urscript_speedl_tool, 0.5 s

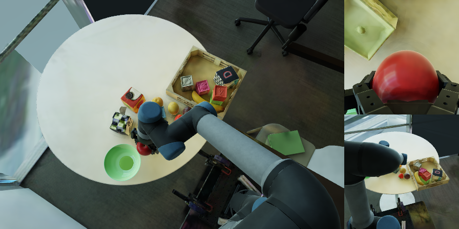R -109 919 121, -15 95 -27, 86 -1 -51, 71. Camera 983, 1 96 28, 100 -1 0

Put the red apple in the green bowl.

speedl(in_tool([-0.019, 0.000, -0.057, 0.00, 0.00, 0.00]), a=5)
rq_move(162)
